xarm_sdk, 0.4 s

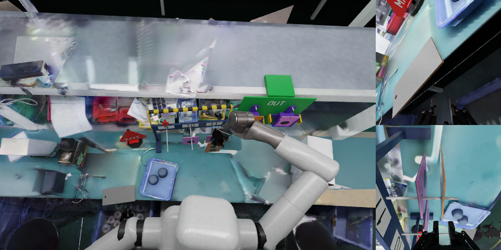R 405 -83 258, -3 32 -95, -99 -11 -1, 15. L 64 379 -21, 89 24 -39, -15 -66 -74, 21. Camera 77 54 1222, 39 -1 -92, 2 -100 2
right.set_servo_cartesian([404.6, -83.3, 257.6, -179.5, 19.0, -83.7])
right.set_gripper_position(186)
left.set_servo_cartesian([63.6, 378.5, -21.2, -118.0, -33.1, -58.7])
left.set_gripper_position(255)

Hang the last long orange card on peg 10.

right.set_servo_cartesian([404.5, -83.3, 257.7, -179.4, 19.0, -83.6])
right.set_gripper_position(199)
left.set_servo_cartesian([66.9, 424.6, -7.7, -101.0, -12.2, -53.5])
left.set_gripper_position(266)
